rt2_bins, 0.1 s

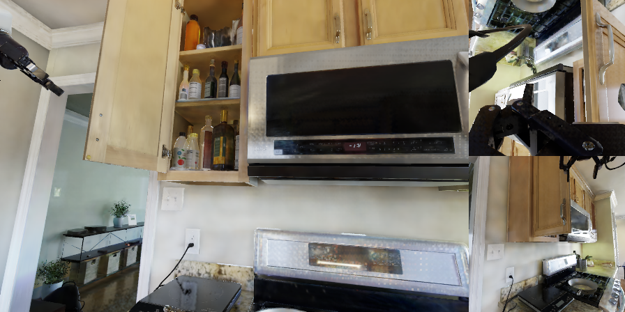R 308 271 697, 56 -62 -54, 74 67 0, 88. Camera 5 -423 421, 89 43 18, 43 -90 4

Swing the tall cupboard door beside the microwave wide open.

0 128 128 128 128 128 128 0
